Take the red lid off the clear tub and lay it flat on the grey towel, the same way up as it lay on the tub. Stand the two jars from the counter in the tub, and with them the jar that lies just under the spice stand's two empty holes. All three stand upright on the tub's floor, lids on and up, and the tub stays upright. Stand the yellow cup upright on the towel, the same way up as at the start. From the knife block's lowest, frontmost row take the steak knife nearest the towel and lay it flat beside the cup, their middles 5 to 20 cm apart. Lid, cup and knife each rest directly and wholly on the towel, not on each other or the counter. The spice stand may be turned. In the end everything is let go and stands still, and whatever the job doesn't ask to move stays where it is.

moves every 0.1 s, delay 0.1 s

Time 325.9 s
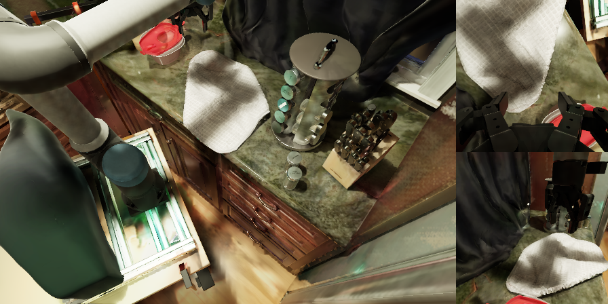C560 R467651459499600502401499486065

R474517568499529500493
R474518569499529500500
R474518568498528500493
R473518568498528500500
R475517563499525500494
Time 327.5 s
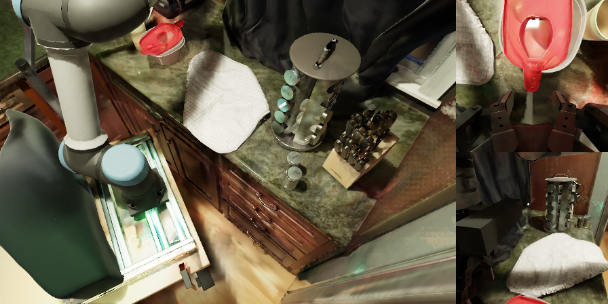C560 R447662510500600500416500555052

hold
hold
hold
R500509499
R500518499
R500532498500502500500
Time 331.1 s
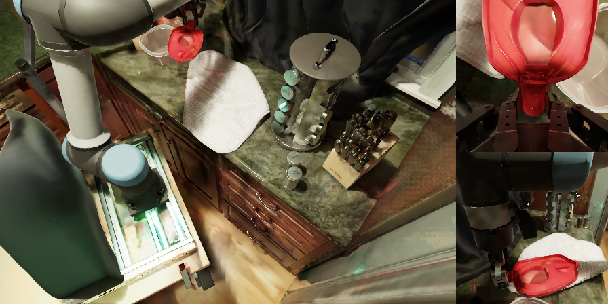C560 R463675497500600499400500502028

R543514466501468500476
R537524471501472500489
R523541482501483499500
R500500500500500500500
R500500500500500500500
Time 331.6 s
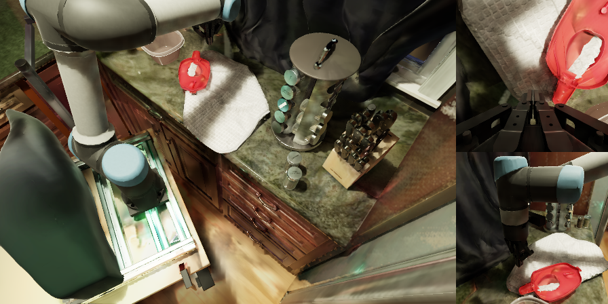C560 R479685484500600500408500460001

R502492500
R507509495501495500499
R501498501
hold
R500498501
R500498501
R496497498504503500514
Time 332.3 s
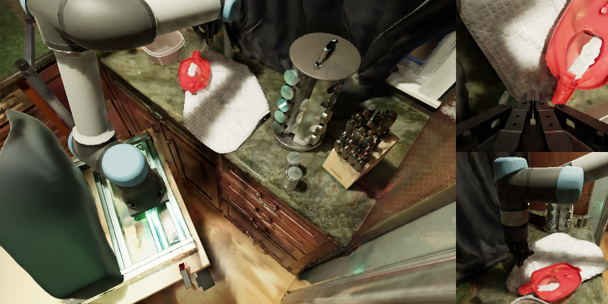C560 R480685484499600499408499460001

R491495496507506501506
R482494491514513502522
R476493488519517503511
R472494485522519503530
R472495486521518503524
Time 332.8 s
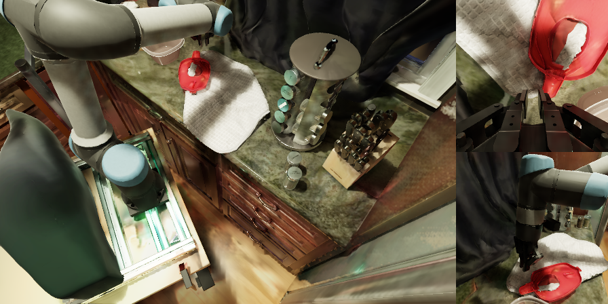C560 R473683481498598518403503476019

R479498489516514503522
R485499492512511502515
R493499496506505501506
R497499498502502500500
hold
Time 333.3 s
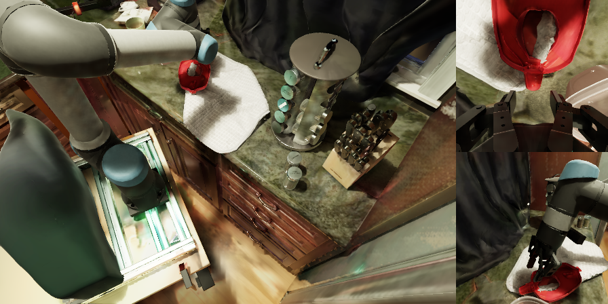C560 R465682477500592538400502494045

hold
hold
hold
R500509503
R501517507500501501500
R501529511
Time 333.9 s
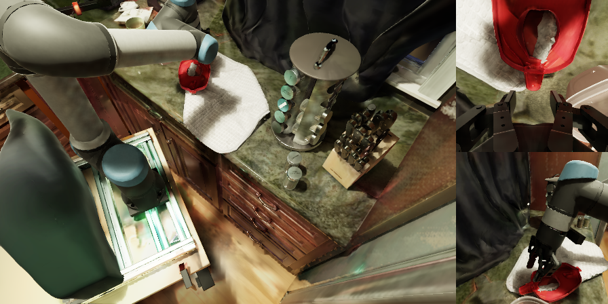C560 R465684477500592538400502494045

R500533513
R499532511
R499526509
R499520506
R499517505
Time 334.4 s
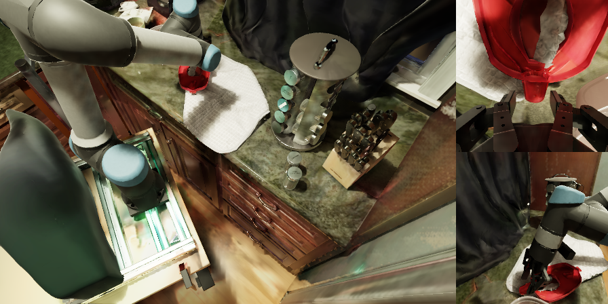C560 R466695482499592538400502495045

R499510502499500501460
R499506500499500501460
R499503499499500501460
R499502500500500500469
R499502500500500500469
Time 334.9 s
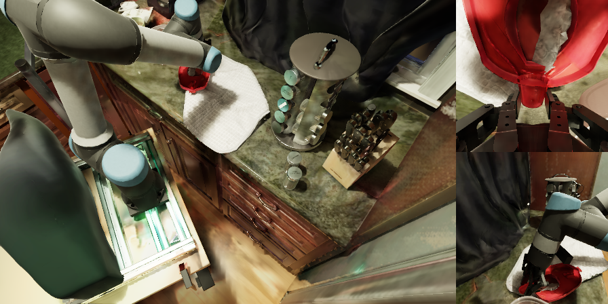C560 R465698483499593538400501495031

R500502500500500500469
hold
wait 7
R500490500500499500490
R500479500500498500490
R504467500501490500490
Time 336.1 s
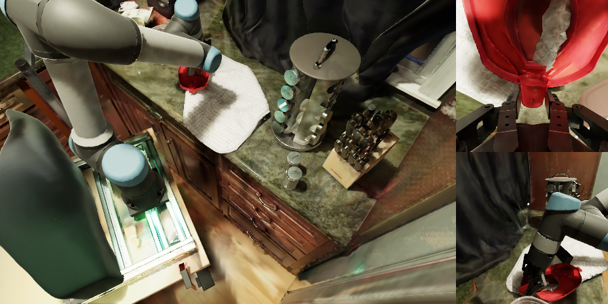C560 R465697483498593537400501494031

R509462501503483501490
R526470502504477501490
R539481503504477501490
R540503502504481500490
R531516502503486500490
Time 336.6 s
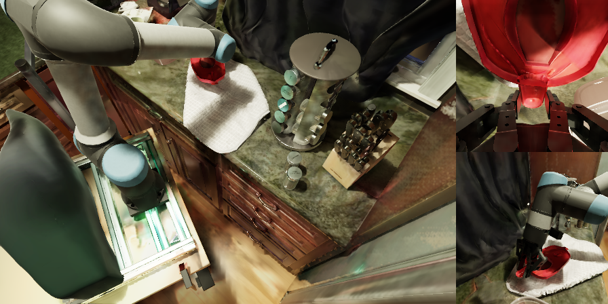C560 R477687483484591538407500463031

R516526501502493500490
R508526502
R502521501
R501517501
R500508501
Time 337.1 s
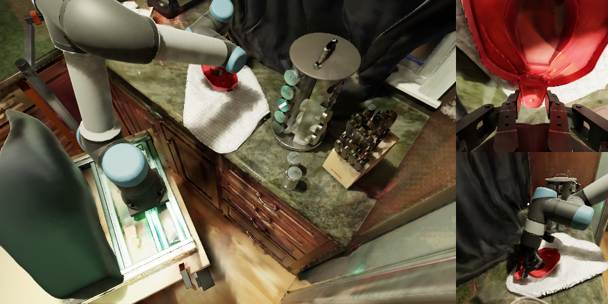C560 R481698484482590539409500458031

R500503501
hold
hold
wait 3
R500499501500500499515
R500498501500500499515
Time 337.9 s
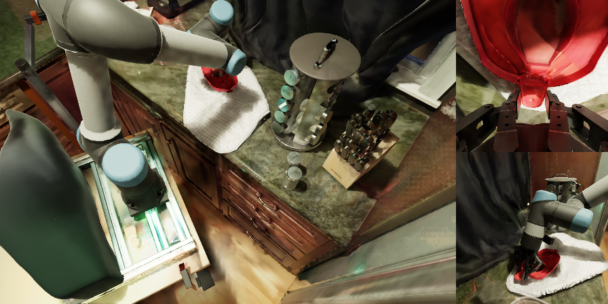C560 R481700484482590539409500458031

R500498500500500500515
R501498500500500500510
R501487500
R501476500
R501455498500502500500
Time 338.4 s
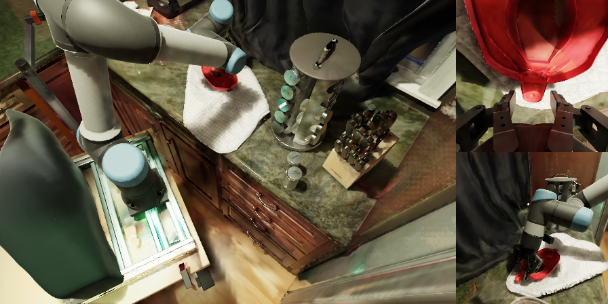C560 R481697484482591538409500458046

R501441496501503500500
R506440482501504500500
R509449469501504500500
R516468449501504500500
R519481437501504500500
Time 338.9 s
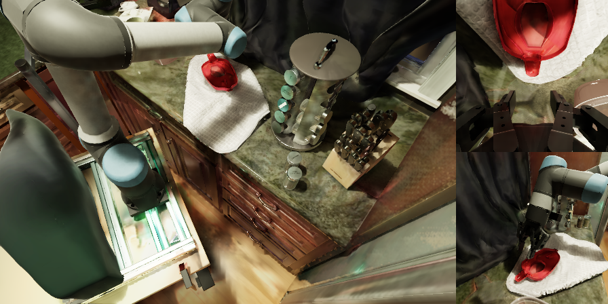C560 R483675476484590540407501462046

R521494427500504500505
R521497425500504500505
R521500424500504501507
R521500425501504501500
R521500425501504501500
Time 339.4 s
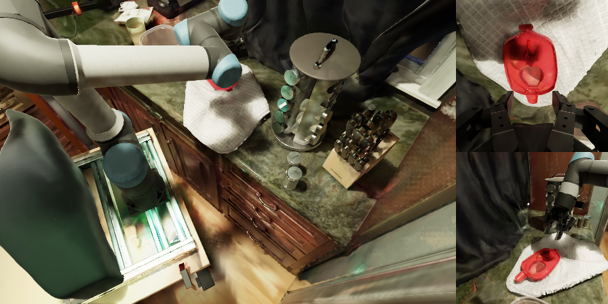C560 R494671443487590542405501468052

R521500425501504500500
R523500426500504500500
R523500426500504500500
R526501427501504501500
R527501428501504501500
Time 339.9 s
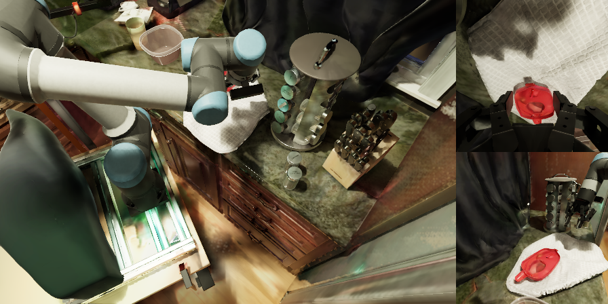C560 R506671406490589544403501475053

R530501429501504501505
R531500429500504500505
R534500430500504500506
R536499431500504500500
R538499432501503501500
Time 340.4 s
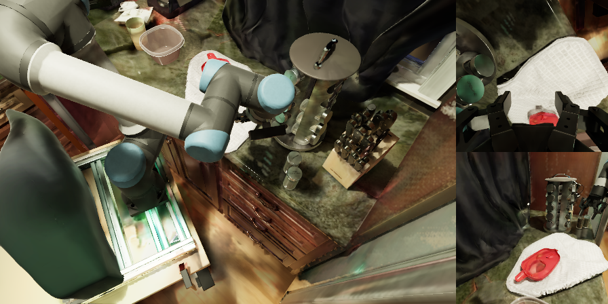C560 R520671377492589545402501481058

R539500433501503501500
R542500434501504501500
R543500435501504500500
R542500440501504501500
R540500445500503501500
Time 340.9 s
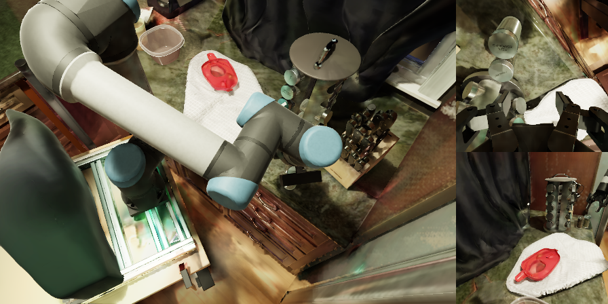C560 R541670344495588547401501487059

R530500459
R522501470500502500500
R509501486
R504501494
hold
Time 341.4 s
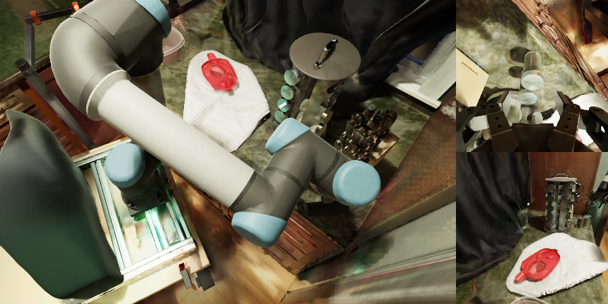C560 R551670332496588547401501490059

hold
R500508503
R500515507
R500527513
R499533517
R498534518
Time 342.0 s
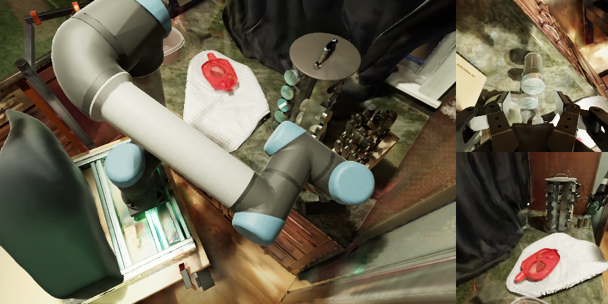C560 R551676335496588547401501490059

R498530517
R498523513
R498519510
R499511506501500501460
R499506504501500501460
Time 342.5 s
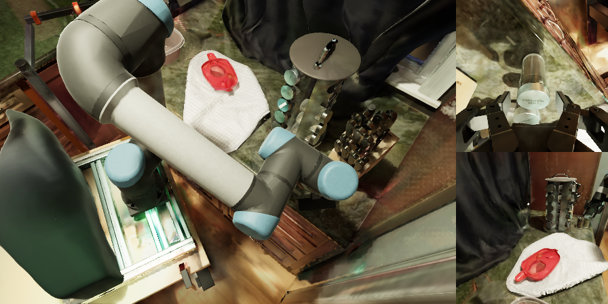C560 R550687340496588547401501490058

R499502502500500501460
R499501501500500500460
R499501501500500500460
R499501501500500500460
R498501501500500500460
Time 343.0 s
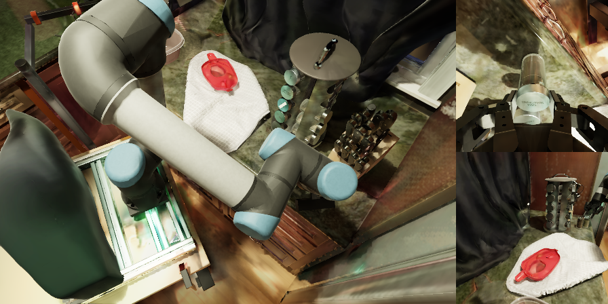C560 R550687341496588547401501490041

R499501501
R499501501
R499501501
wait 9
R499490500
R499479500
R499456499500497500490
R499441499500495500490
R499429500500490500490
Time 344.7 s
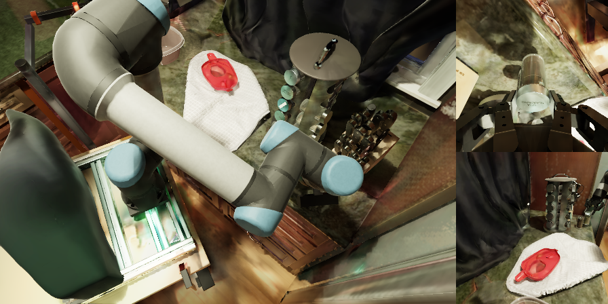C560 R550675341494588547401500487041

R497428502500487500490
R488441512500485499490
R480456521499486499490
R465477537499487499490
R457488547499486499490
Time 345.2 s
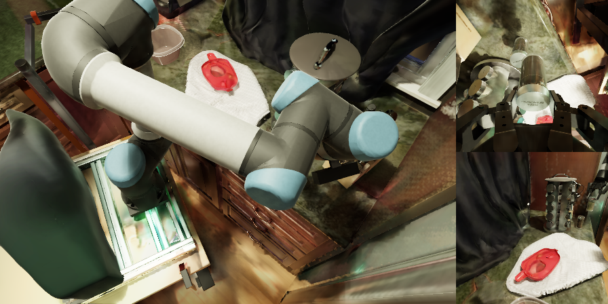C560 R543651348484588545406500467041

R448497555500486499490
R448498556500485499490
R446500557500485500490
R447500557500485500490
R446501556500485500490
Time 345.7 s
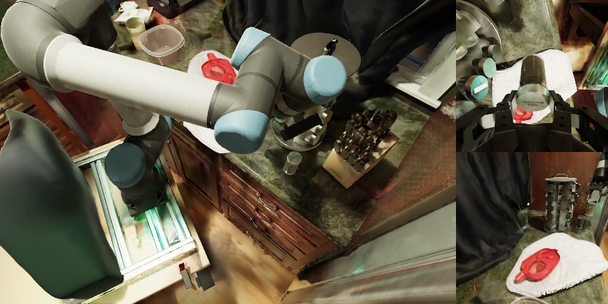C560 R519651373475588540416500446041

R446500556500485500490
R446501557500485500490
R446501557500485500490
R446501557500485500490
R446501556500485500490
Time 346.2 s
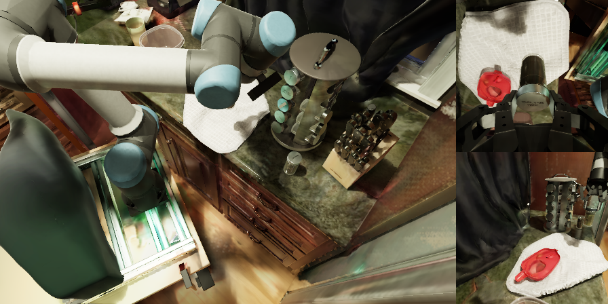C560 R494651399466588532432500427041

R446501556500485500490
R447501556500485500490
R447501557500485500490
R447501557501485500490
R447501556501485500490
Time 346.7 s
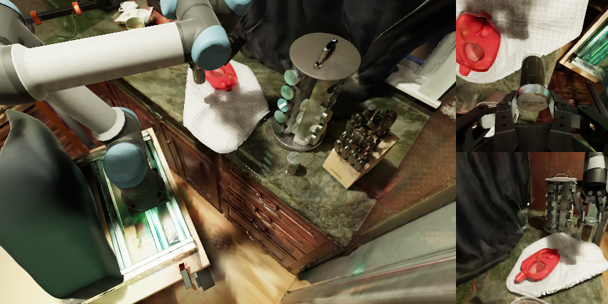C560 R469652425459588523451500413041

R448500556501485500490
R448500556500485500490
R448500557500485499490
R448500557500485499490
R448500557500486500490
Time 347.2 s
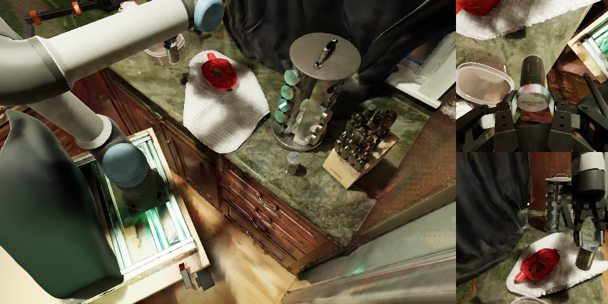C560 R447653447455588514471500404041

R452503560500486500490
R455506563500486500490
R466511563501486500490
R474514560501487500490
R486513546500490500490
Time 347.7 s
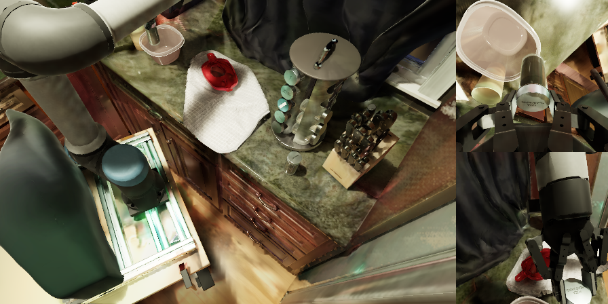C560 R427656475453588503493500400041

R492510534500493500490
R498505516500497500490
R499502507
hold
hold
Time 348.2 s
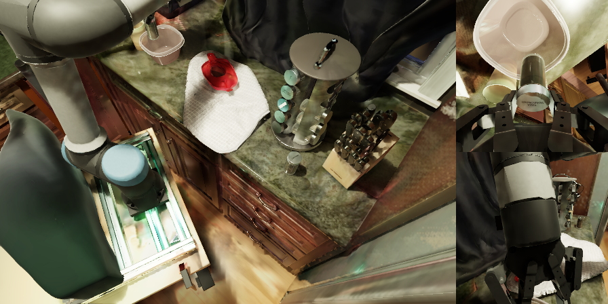C560 R424659485453588499501500400041

R498508502
R497517504
R497533503
R499542501
R500545500
R500541500
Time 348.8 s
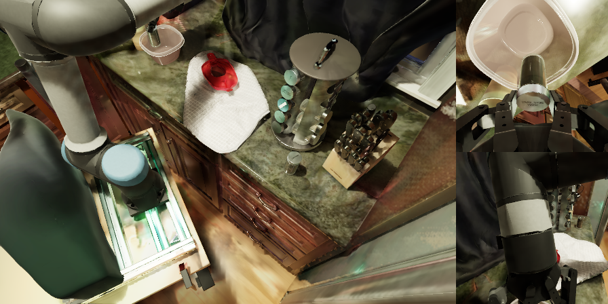C560 R424673487454589500501501400041

R500531500
R499524499
R499518499
R499518499
R500512499
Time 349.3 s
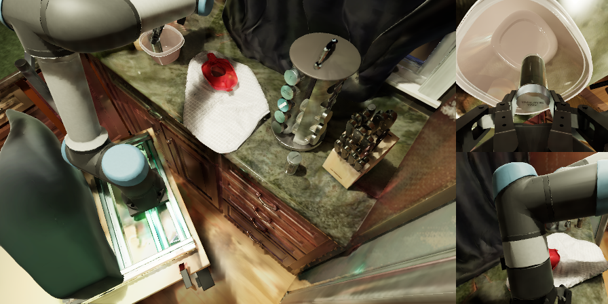C560 R424683487454589500501501400041

R500506499
R499502499
R499502499
R500502499
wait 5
R500500500500500500514
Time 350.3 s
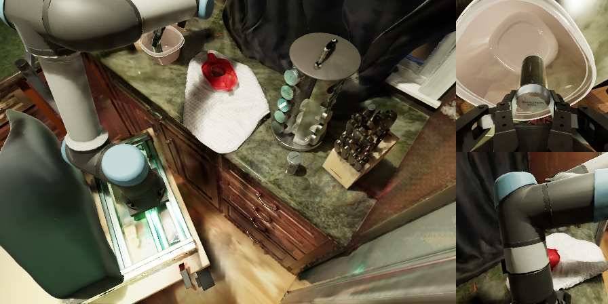C560 R424685487453588500501500400041

R500500500500500500511
R500500500500500500511
R500499500500500500507
R500488500
R500477500
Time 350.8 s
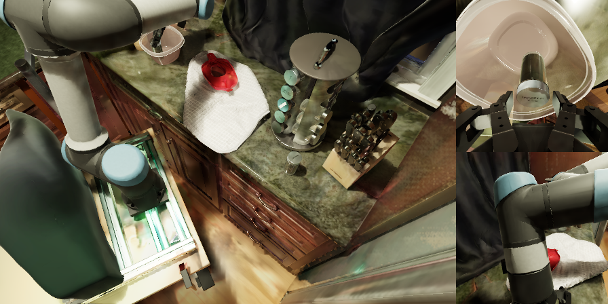C560 R423685486453588499501500400052

R505458495500506500500
R511447490501513500500
R522451477501519500500
R530463468501521500500
R541482454501522499500
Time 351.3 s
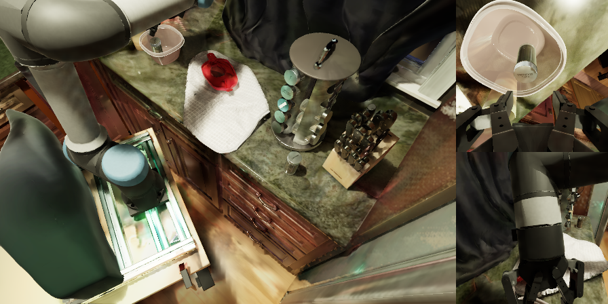C560 R430667479453588508481500402052

R546491447501522499500
R550499442501522499500
R550499443500523500500
R550500443500524500500
R549500443501525500500
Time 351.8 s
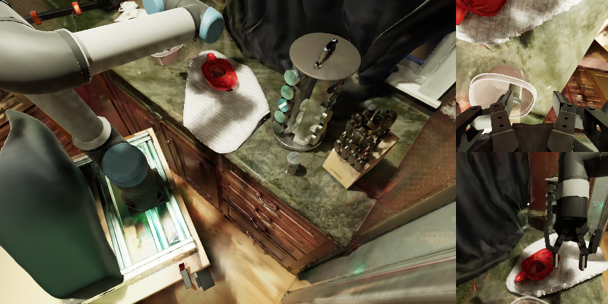C560 R450666456459588523451500413052

R549500442501525499500
R550500442500525499500
R550500442500526499505
R550501442500526500505
R549501442500527500506
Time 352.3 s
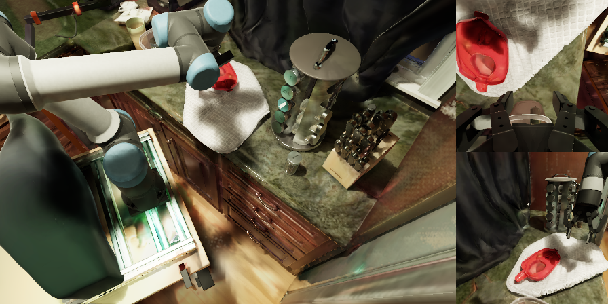C560 R474667430472588538420500440054

R550501442500526500500
R550502441500527499500
R550502441500526499500
R549502441500527500500
R549501442500526500500
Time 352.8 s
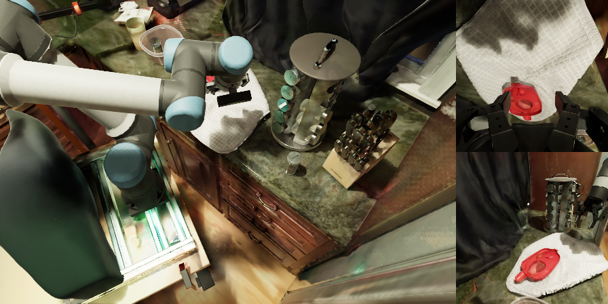C560 R497668403490588546402500478058

R550501442500526500500
R550502442500525499500
R551502441500525499500
R551501440500524499500
R551501440500524500500
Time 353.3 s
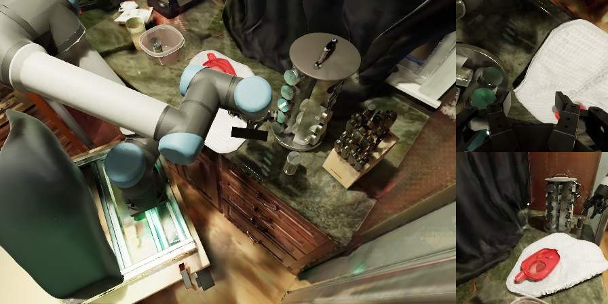C560 R520669377509588547402500519058

R551500441500523500500
R548500444499521500505
R545499448499519500505
R534499460499514499505
R525498471500510499500
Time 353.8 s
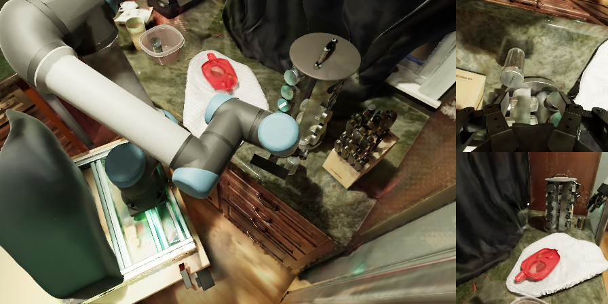C560 R542671352523588541414499551063

R512498486500504499500
R506497494
R502497499
R502497499
R502497499
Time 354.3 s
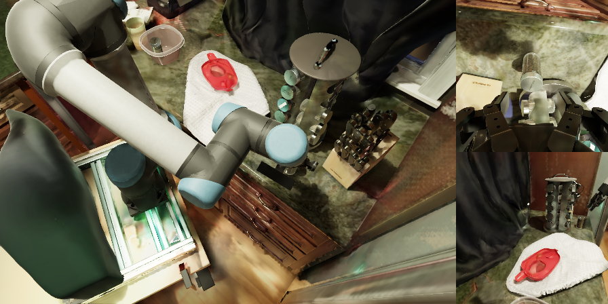C560 R546671347526588540417499556063

R501498499
hold
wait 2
R503507503
R505514507
R508526513
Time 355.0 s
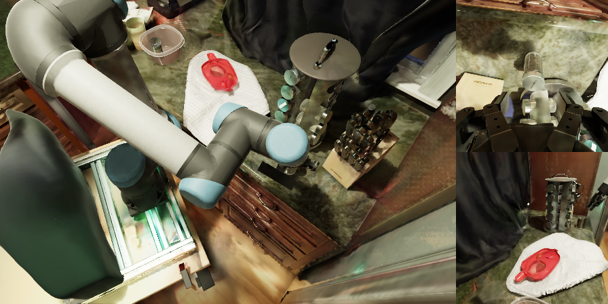C560 R548672347527588539417500556063

R508533516
R508535516
R507532514
R505525510
R503520508
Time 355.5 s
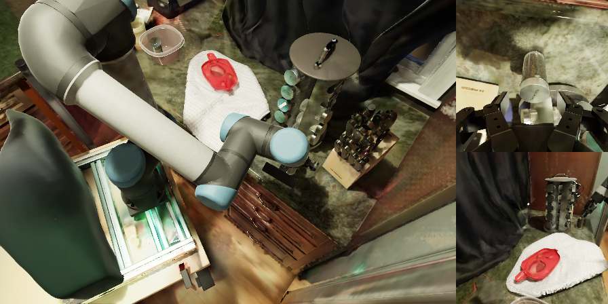C560 R552685353527588539417501556063

R500512505500500501460
R498507503500500501460
R498504501500500501460
R498503501500500501460
R498503501500500501460
